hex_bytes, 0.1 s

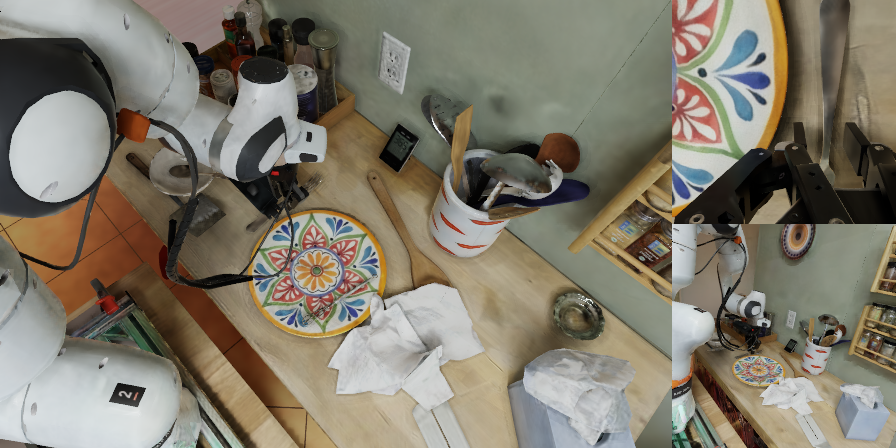R -98 796 500, 0 100 -1, -66 0 75, 34. Camera 824, 1 87 49, 100 -1 0

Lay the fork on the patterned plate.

8018028168008008009CA
